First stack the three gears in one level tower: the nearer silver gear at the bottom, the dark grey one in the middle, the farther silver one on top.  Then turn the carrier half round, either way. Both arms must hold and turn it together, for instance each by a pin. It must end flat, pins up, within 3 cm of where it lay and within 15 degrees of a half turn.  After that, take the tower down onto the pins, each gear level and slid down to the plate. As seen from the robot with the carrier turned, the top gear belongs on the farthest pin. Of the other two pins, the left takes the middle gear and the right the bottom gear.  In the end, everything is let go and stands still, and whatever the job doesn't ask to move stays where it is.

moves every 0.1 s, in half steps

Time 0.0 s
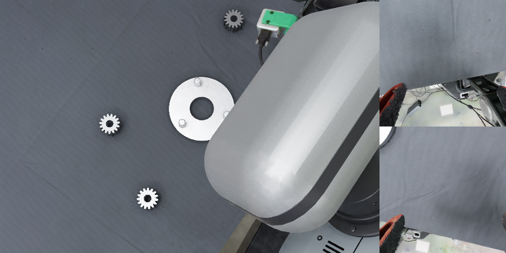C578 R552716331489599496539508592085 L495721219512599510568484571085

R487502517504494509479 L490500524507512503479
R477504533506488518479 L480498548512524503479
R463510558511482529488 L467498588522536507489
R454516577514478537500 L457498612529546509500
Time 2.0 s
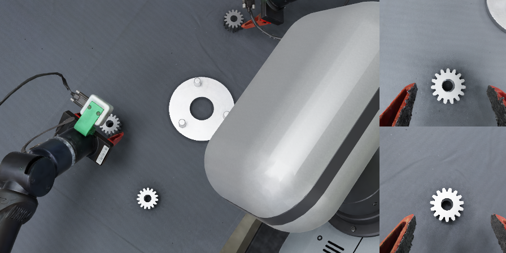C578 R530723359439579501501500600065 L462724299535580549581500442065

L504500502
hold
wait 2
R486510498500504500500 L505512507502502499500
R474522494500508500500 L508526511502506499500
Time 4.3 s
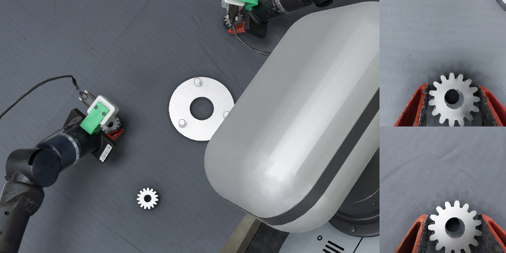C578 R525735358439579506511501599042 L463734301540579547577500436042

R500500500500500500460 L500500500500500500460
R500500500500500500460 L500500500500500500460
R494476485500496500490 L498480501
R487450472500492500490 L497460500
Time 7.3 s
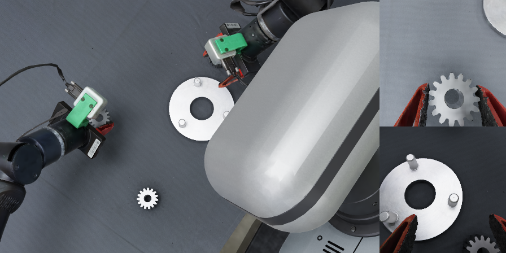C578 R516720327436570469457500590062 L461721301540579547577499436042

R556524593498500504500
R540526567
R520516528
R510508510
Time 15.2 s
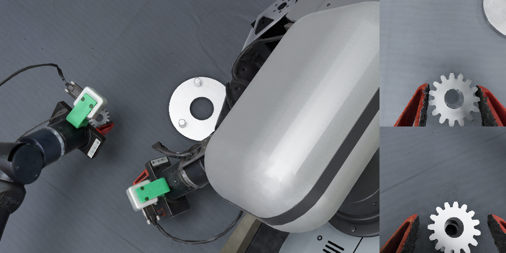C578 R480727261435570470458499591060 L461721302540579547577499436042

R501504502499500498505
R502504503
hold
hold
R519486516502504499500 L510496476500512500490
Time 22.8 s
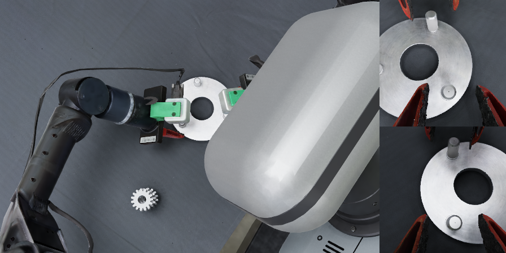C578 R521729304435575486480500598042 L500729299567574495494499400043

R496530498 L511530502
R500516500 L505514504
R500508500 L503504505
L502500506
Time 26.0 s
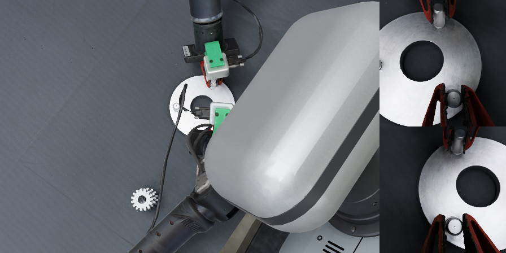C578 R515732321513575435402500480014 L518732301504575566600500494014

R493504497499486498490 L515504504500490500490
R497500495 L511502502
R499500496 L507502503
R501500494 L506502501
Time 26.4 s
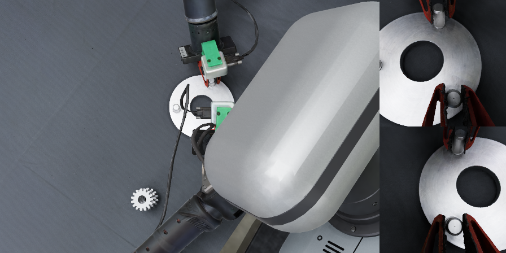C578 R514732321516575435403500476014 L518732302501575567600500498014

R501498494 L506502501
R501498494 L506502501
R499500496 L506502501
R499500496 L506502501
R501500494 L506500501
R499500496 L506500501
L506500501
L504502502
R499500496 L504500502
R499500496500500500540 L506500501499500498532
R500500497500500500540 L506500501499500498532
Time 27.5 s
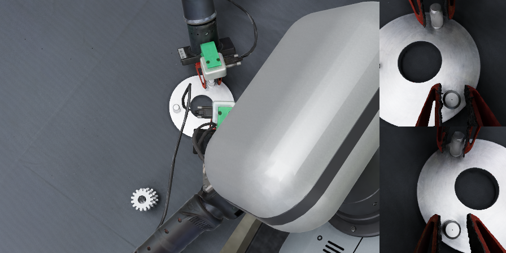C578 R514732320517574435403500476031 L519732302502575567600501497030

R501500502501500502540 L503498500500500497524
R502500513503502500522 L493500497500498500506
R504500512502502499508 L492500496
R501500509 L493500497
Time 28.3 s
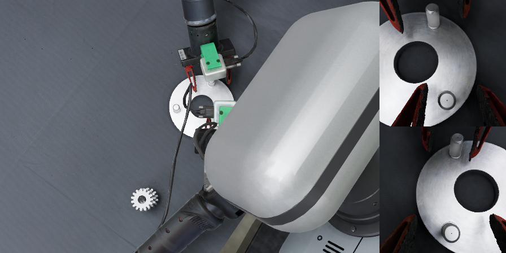C578 R514732320515574435402501478062 L520732302503575566600499496045

R500500500500530500500 L491468494502520499500
R503500500501550502500 L477458499504544499500
R506502501500564500500 L465462503506562501500
R510502503498568501500 L439470511504566502500
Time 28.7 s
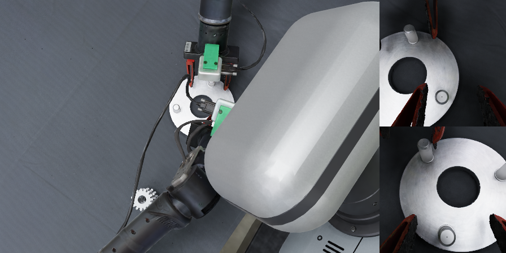C578 R512732320489575434401501517062 L520726301530573561591496460045

R509504506501570502500 L428480517502568503500
R510502503500568503500 L426486523504568502500
R509498499500568503500 L430492526504568499500
R509498499500562503500 L438500530503566498500
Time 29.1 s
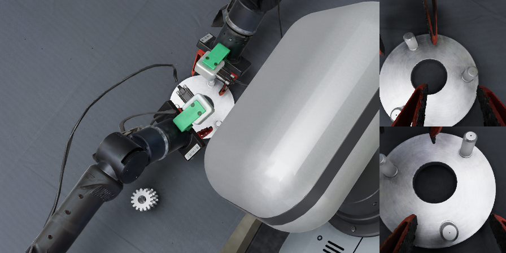C578 R512732321458575450424500565062 L508725302558572539557498418045

R507496495500552503500 L448502534502566496500
R507498495498536501500 L464506533500564497500
R507500495501524502500 L474510533500558497500
R505502497500512500500 L488514528502548496500
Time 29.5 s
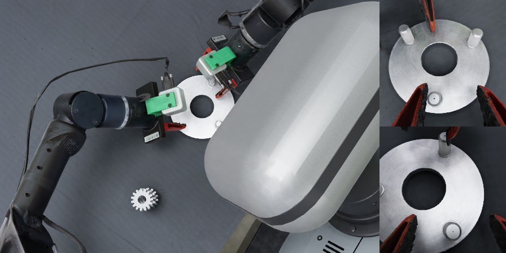C578 R512732321445575463443500582062 L499728305570570510515499401045

R504500495 L497516527500538497500
L505520521500520497500
L510524520502506499500
L509516509
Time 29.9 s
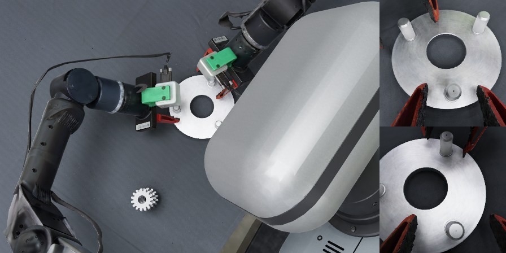C578 R512732321445575463444500583062 L497731308571570502503500400045

L508508501
L508502501
L507500503
L507500503
L506500501
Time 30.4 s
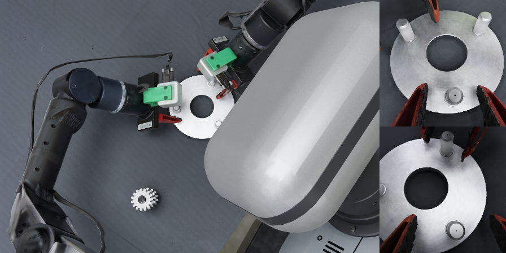C578 R512732321445575462443500582062 L498732308572570502503500400045

hold
hold
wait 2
R500500500500500500460 L500500500500500500460
R500502500500500500460 L500500500500500500460
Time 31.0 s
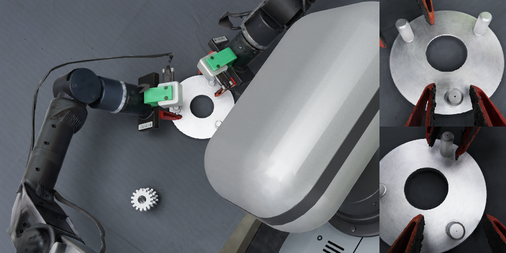C578 R512732321445575462443500582040 L498732308572570502503500400022

R500500500500500500460 L500500500500500500469
R500500500500500500469 L500500500500500500486
R502500499500500500482 L500500500500500500486
R502500499500500500486 L498500501500500500486
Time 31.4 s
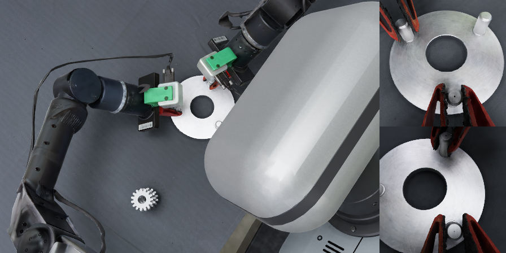C578 R512732321445575462443500582014 L498732308572570501502500400014

R502502499500500500486
R502500499500500500486
R497496500500492500490 L500496497500490500490
R494490499500482500490 L501490494500482500490
R482492503500464500490 L500492486500462500490
R472496503500450500490 L498496477500446500490
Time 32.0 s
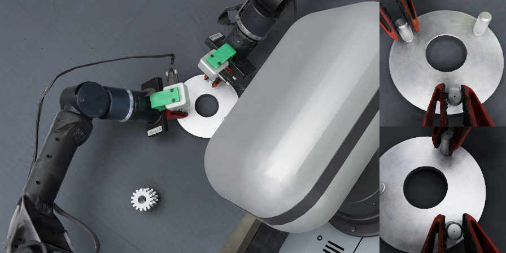C578 R513732323455576453428500569014 L501732307570570513520498402014

R460494496498438501490 L498498470502434499490
R459494490497432500490 L502498464502428499490
R458494483497430500490 L506498467503426498490
R459494477497430500490 L507498465503428498490
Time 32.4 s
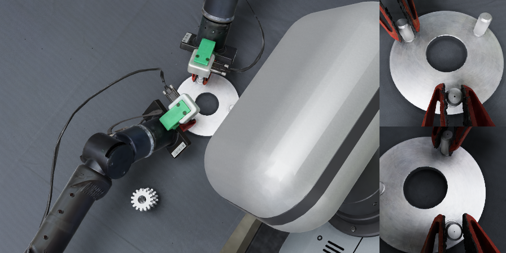C578 R507732322482575436404499527014 L504731303554570546566498425014

R461494473499430498490 L513498471503428500490
R466494470499428498490 L516500474503428500490
R471494467498426497490 L521500478501430502490
R474494464499426496490 L528502480500430500490
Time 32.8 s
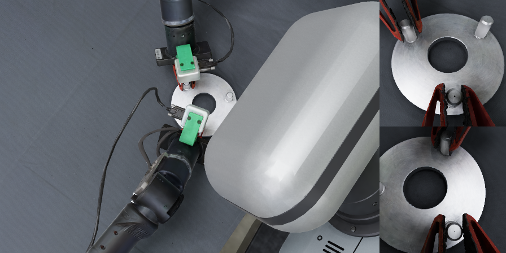C578 R501731318515575435403499476014 L508731300523570568595498469014

R483494463500430497490 L528504487500436500490
R489494464500436497490 L530504494500442500490
R494498470500454497490 L523506498498458501490
R497502478500468497490 L517510500498472501490
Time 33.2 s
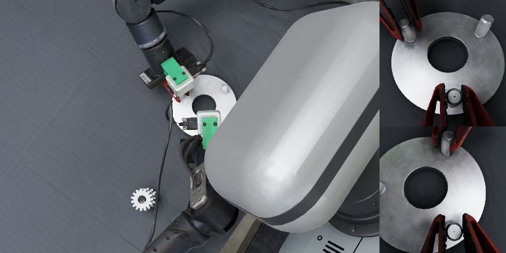C578 R499732314538575446418500442014 L512731299497570572600499505014

R497500485499484498490 L508508501498488501490
R497498490499492498490 L502506499
R497498492 L499504498
R497496492 L498506497
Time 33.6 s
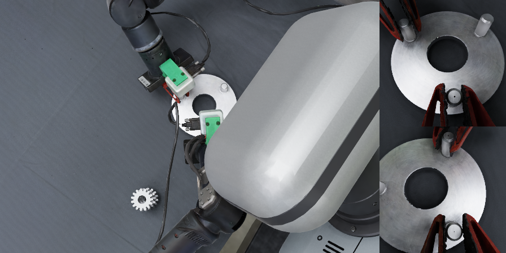C578 R499732314541575448421500438014 L513731299495569572600499508014

R497496492 L498506497
R497496492 L496504498
R497498492 L496504498
R498498494 L498504497
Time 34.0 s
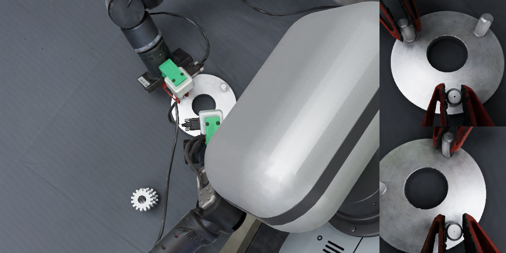C578 R499732313542575448422501438014 L513732299494569572600499509014

R499498496 L499504498
R498498497 L499504498
hold
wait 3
R500500497498502501540 L500502500500500500540
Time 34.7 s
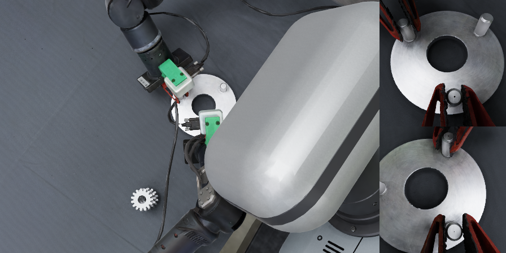C578 R499731313542574447421500438018 L512732299494570571600499509018

R500500497498502501540 L500502500500500500540
R502502506503500500540 L501494502503500500540
R502504513504500499522 L503492500504500499521
R503504510503500500509 L501494502503500500508
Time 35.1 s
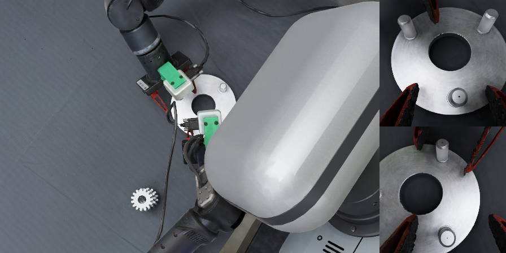C578 R498731311541574447421499438061 L512733299494570571600500509062

R503502508 L501494502
R502502506 L503496500
L501496502
hold
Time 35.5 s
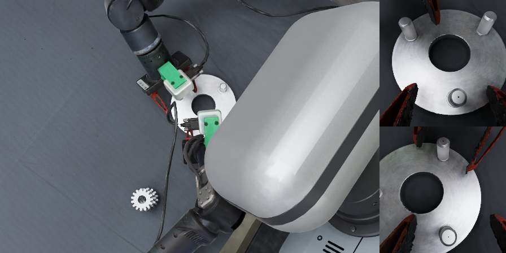C578 R498731312541574447422500438063 L512732299494570571600500509063

R503480510498510501500 L490480483500510500500
R506462515497520500500 L478460466500520500500
R524454534494542499500 L443450437497542502500
R537454545493560500500 L415450416495560506500
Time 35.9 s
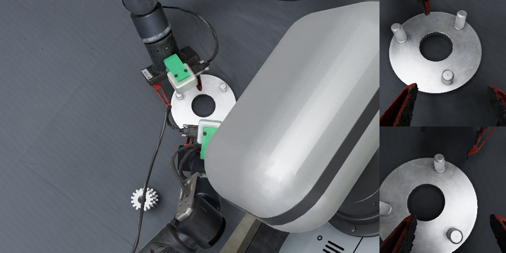C578 R501725313530572438411498455063 L512725291515570570598497482063

R559466559491570501500 L381458403495562511500
R567474563491572501500 L374464399495558511500
R575480560490572500500 L379476407493548507500
R578488555490572497500 L388486418493542507500
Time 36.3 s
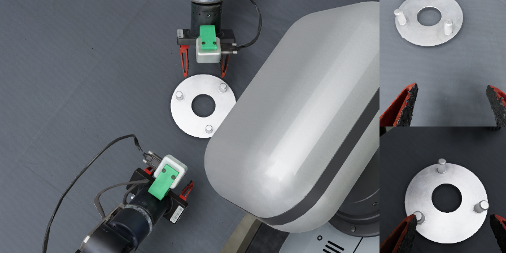C578 R511719322494567426400496504063 L495718272542573554579500439063

R580492554490572497500 L407498436493532505500
R578492555492572499500 L427504449496524501500
R575496550492564499500 L452518468498510501500
R570498543493558497500 L470528482
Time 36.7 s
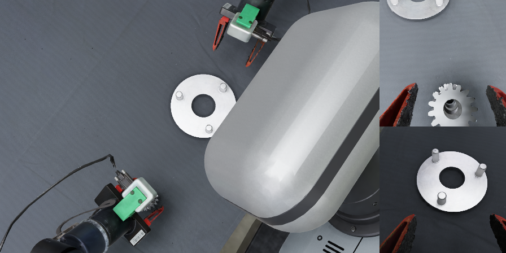C578 R524717332460563433414498550063 L484720264549574546568501427063

R553500533496544498500 L489520491
R541500520497530500500 L498510497
R520502510497516500500
R510502503
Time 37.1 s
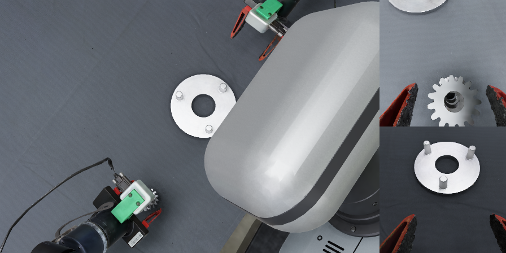C578 R531717335449562441424500565063 L483721263549574546568501427063

hold
hold
hold
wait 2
L500500500500500500460
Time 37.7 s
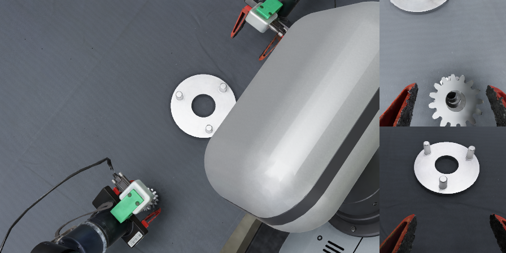C578 R530717335449562441424500565063 L483722263548574546569501427057

L500500500500500500460
L500500500500500500460
L500500500500500500460
L500500500498500501460
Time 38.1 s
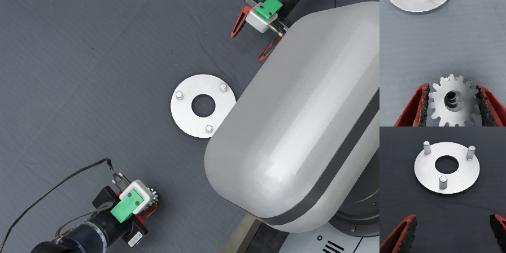C578 R531717335449562440424500565063 L483722263548574546569500428042

L500500500500500500460
L506484518
L510470535
L523468577
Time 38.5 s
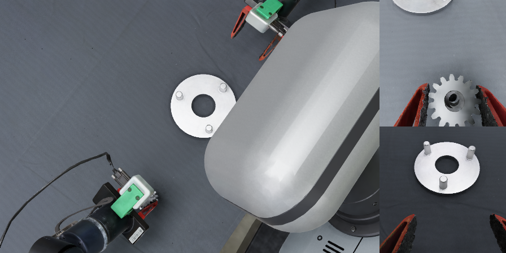C578 R531717335449562440424500565063 L483720266548575546571498429042

L535466615
L546476637503506500490
L549482642503506500490
L551492643506504501490
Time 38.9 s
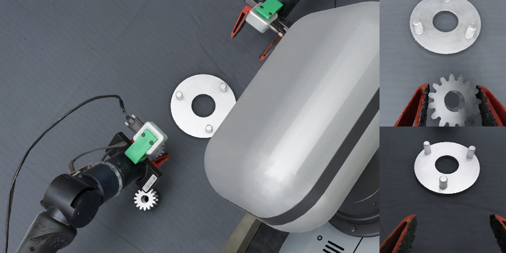C578 R531717335449562440424500565063 L489718290547575546571498430042

L552498642506504501490
L551508623
L548512608
L533520574
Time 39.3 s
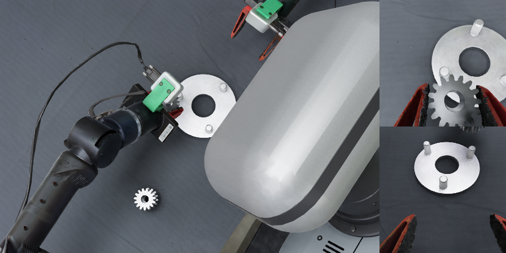C578 R531717335449562440424500565063 L495721311547575546571499429042

L526524547
L518512522
L511500512
L507494507
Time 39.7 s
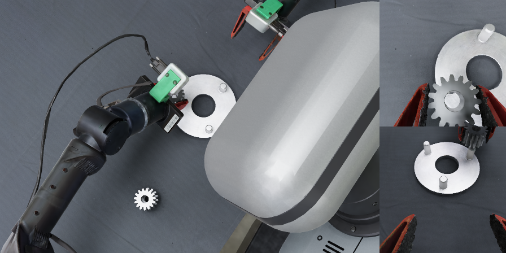C578 R531717335449562440424500565063 L497725315547575546570499429042

L505494507
L505494507
L505492507
L503494505
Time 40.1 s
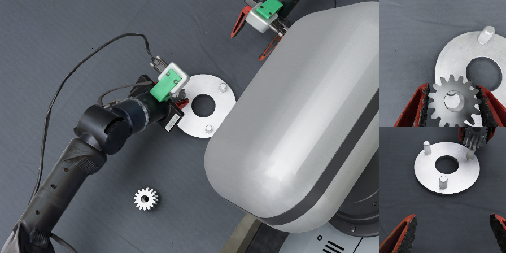C578 R531717335449562440424500565063 L498724315548575546570499429042

L502496503
L501496502
hold
hold
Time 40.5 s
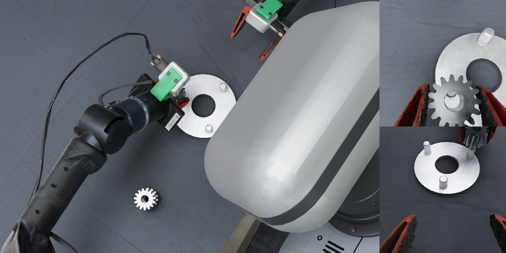C578 R531717335449562440424500565063 L498724315548575546570499429042

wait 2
L503502505500504500490
L507506507500510500490
L507508507499510498490
L503510505497508500490
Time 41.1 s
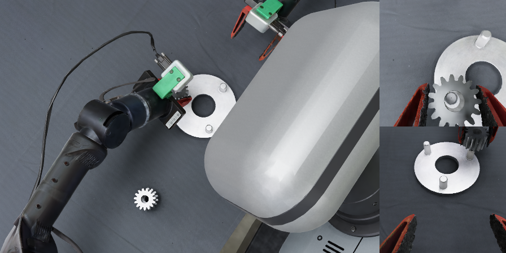C578 R531717335449562440424500565063 L499725317551574544566500424042

L501510502497508500490
L502510499497508500490
L500510497497508500490
L500510497497508500490
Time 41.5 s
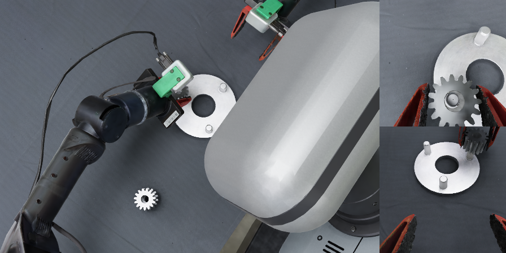C578 R531717335449562440424500565063 L499726317553574541561500421042

L500510497497510500490
L500512497497512500490
L499510498497506500490
L499506498
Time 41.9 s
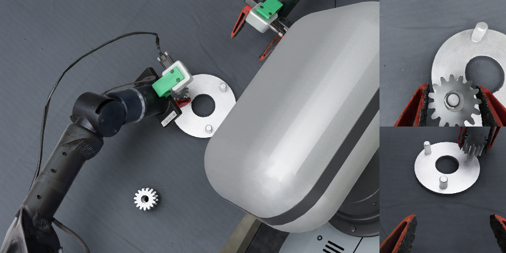C578 R531717335449562440424500565063 L500727317555574537556500417042

L499504498
L500504497
L500502497
L500502497
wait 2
L502508499
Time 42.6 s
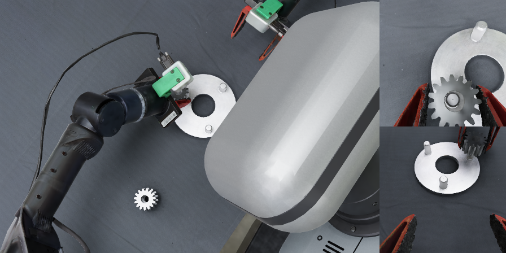C578 R531717335449562440424500565063 L500728317555575537556499417042

L503516500
L503522500
L503524500
L503520500
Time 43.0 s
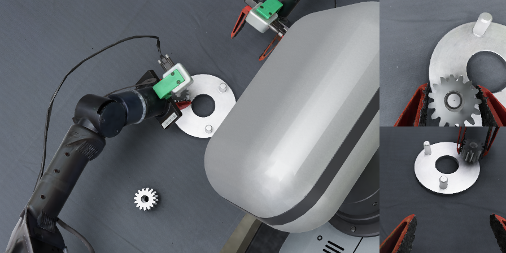C578 R531717335449562440424500565063 L500731317555575536556499417042

L503514500
L501508502
hold
hold
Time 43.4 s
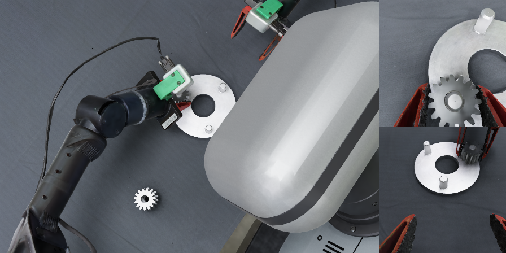C578 R531717335449562440424500565063 L500732317556575536556499417042

hold
L500502500500500500522
L498500501500500500522
L498500501500500500519
hold
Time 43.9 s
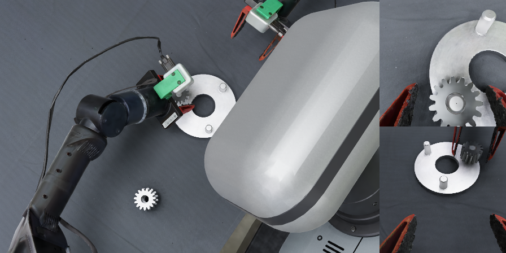C578 R531717335449562440424500565063 L500732317556575537556499417063

hold
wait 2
L490480483
L482458468500496500500
L462446429501490502500
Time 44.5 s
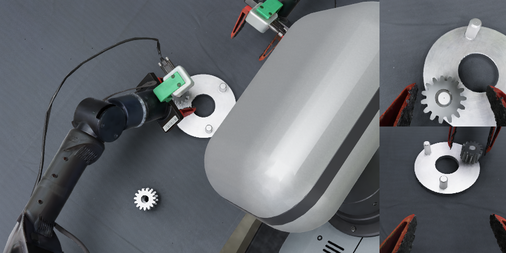C578 R531717335449562440424500565063 L500727313556574537557498418063

L447446398501484504500
L434460373501480504500
L434468363501480504500
L437484360500480503500
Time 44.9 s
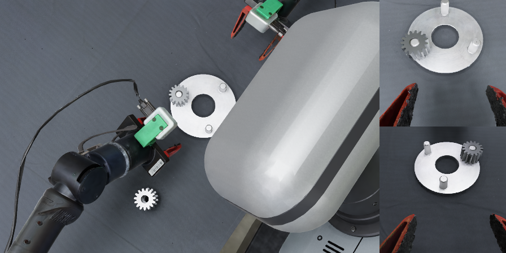C578 R531717335449562440424500565063 L491718291551574544565500424063

L441494363500480503500
L449510374498482501500
L461522383498484501500
L473536411497486500500
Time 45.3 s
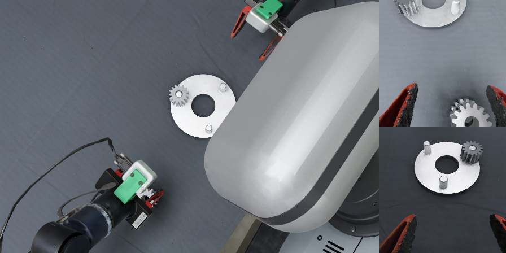C578 R531717335449562440424500565063 L483720269546574549572501431063

L483546431497488500500
L495544462497492500500
L499540481
L500524493
